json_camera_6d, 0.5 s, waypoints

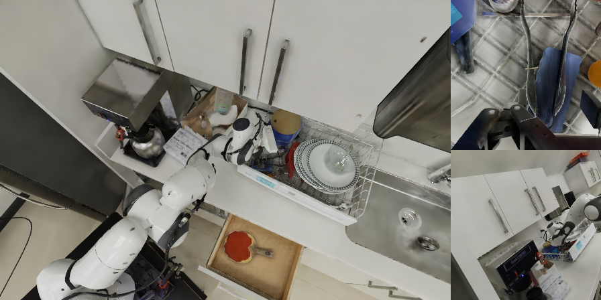R 178 51 1220, 35 44 83, 13 86 -50, 62. Camera 1185, -1 -45 -89
{"arm": {"position": [0.178, 0.051, 1.220], "rotation": [0.929, -0.280, -0.244, 0.126, 0.855, -0.503], "gripper": 0.062}}

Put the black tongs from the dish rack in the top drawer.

{"arm": {"position": [0.183, 0.059, 1.243], "rotation": [0.924, -0.264, -0.275, 0.100, 0.864, -0.494], "gripper": 0.061}}
